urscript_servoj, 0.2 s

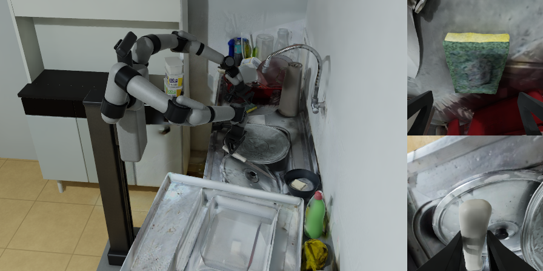R joints -71 21 -76 -75 -14 -24 -81, 438 -19 97, -15 -10 -98, 31 94 -15, 25. L joints -62 59 -73 -62 -48 -28 -37, 466 494 72, 26 28 -93, -73 69 1, 89. Camera 496 -1528 1208, -10 82 -56, 99 12 0
servoj([-1.2417, 0.3627, -1.3288, -1.3036, -0.2411, -0.4272, -1.4066]) # right
rq_move(185) # right
servoj([-1.0802, 1.0321, -1.2657, -1.0844, -0.8427, -0.4928, -0.6388]) # left
rq_move(2) # left

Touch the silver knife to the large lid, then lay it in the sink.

servoj([-1.1715, 0.3200, -1.2908, -1.1735, -0.2947, -0.5126, -1.3929]) # right
rq_move(255) # right
servoj([-1.0515, 1.0051, -1.2486, -1.0406, -0.8669, -0.4934, -0.6144]) # left
